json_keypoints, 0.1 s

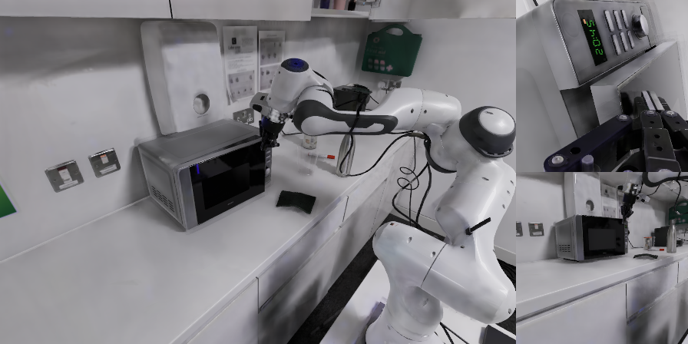R 593 -98 236, 46 -14 -88, -82 30 -48, 0. Camera 17 523 626, 60 -62 -51, -72 -70 0
{"arm": {"points": [537.7, -81.0, 341.5, 601.2, -101.0, 241.1, 584.8, -95.0, 231.5]}}

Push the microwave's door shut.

{"arm": {"points": [560.3, -83.6, 350.9, 627.7, -107.8, 254.1, 611.5, -101.9, 243.5]}}
